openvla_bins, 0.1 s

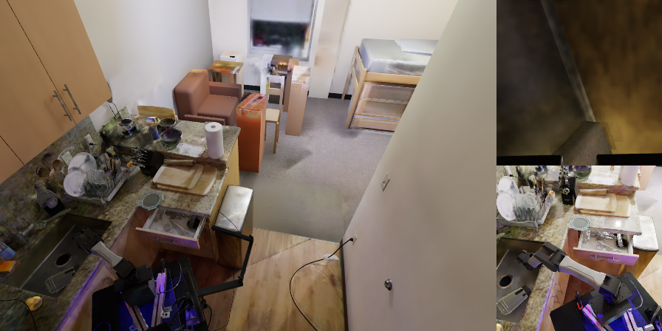R -1029 532 1824, 5 -9 99, 43 -89 -10, 0. Camera 1499, 0 -73 -68

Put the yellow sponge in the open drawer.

118 130 126 126 120 128 0
